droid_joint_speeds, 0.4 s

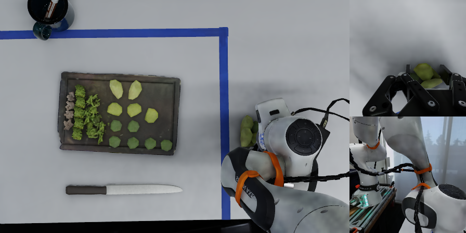R joints -46 37 10 -131 -19 166 -69, 429 -263 12, 0 3 -100, -78 63 2, 62. Camera 450 -32 1117, 7 -1 -100, -15 -99 0

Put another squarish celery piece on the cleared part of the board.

[0.03, 0.00, -0.02, 0.00, 0.04, 0.01, -0.03, 0.32]
